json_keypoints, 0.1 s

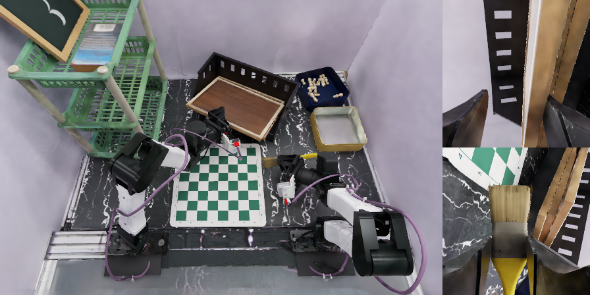R 259 -191 74, 46 79 -41, 38 24 89, 37. L 436 18 125, 72 -68 -17, -17 7 -98, 55. Camera -183 15 948, 50 1 -86, -1 -100 -2
{"right": {"points": [204.2, -285.6, 122.9, 248.0, -197.9, 48.1, 270.0, -184.1, 99.0]}, "left": {"points": [349.6, 98.9, 145.8, 429.4, 20.4, 88.8, 442.0, 15.3, 162.2]}}

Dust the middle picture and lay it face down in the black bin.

{"right": {"points": [204.1, -285.5, 122.9, 255.0, -193.2, 64.7, 262.7, -188.4, 82.5]}, "left": {"points": [343.5, 106.6, 129.6, 417.8, 34.2, 53.1, 440.3, 22.7, 143.6]}}
